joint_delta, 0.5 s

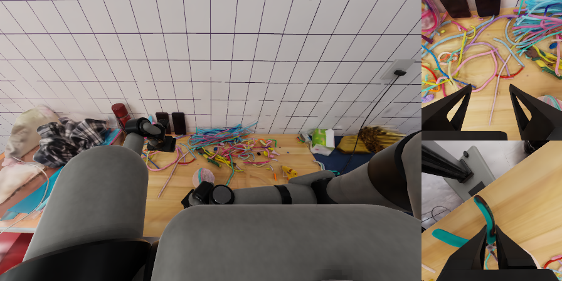R joints -24 19 -90 -117 -68 38 -89, 227 113 55, -8 4 -100, 57 82 -1, 16. L joints 0 30 10 -122 51 89 20, 501 281 133, 41 -3 -91, -9 -100 -1, 74. Torso joints 665. Base. Camera 63 60 631, 70 0 -71, 0 -100 -1

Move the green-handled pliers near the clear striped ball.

R505382480603531580517484 L500500500500500500500501 B500500500
